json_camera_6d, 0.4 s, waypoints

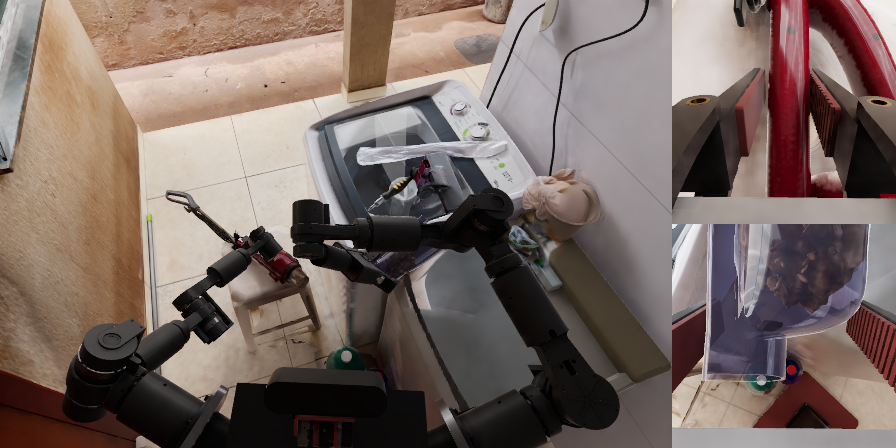R 125 127 1038, 49 21 84, 64 57 -52, 82. L -342 121 1614, -25 25 94, 68 -64 35, 30. Camera 1014, 0 -57 -82
{"right": {"position": [0.125, 0.127, 1.038], "rotation": [0.590, -0.795, -0.142, 0.640, 0.568, -0.517], "gripper": 0.082}, "left": {"position": [-0.342, 0.121, 1.614], "rotation": [-0.687, -0.726, 0.017, 0.684, -0.638, 0.353], "gripper": 0.030}}

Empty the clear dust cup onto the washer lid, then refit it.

{"right": {"position": [0.150, 0.134, 1.039], "rotation": [0.761, -0.615, -0.204, 0.403, 0.696, -0.595], "gripper": 0.042}, "left": {"position": [-0.347, 0.120, 1.615], "rotation": [-0.689, -0.725, 0.010, 0.680, -0.640, 0.358], "gripper": 0.000}}
